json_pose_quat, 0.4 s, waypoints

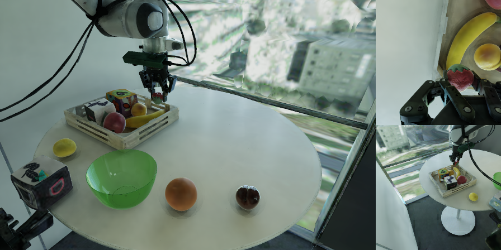R 753 109 97, 5 -1 -100, -16 99 -2, 46. Camera 153 -404 430, 73 47 -49, 56 -83 4
{"arm": {"position": [0.753, 0.109, 0.097], "rotation": [0.022, -0.080, 0.997, -0.009], "gripper": 0.046}}

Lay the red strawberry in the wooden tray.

{"arm": {"position": [0.772, 0.165, 0.070], "rotation": [0.008, -0.011, 1.000, 0.001], "gripper": 0.006}}
